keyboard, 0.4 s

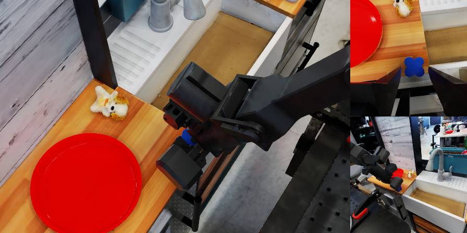R 30 806 382, -33 90 28, 64 0 77, 48. Camera 856, 0 88 47, 100 0 0

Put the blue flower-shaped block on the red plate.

> a4 f12 w3 x2
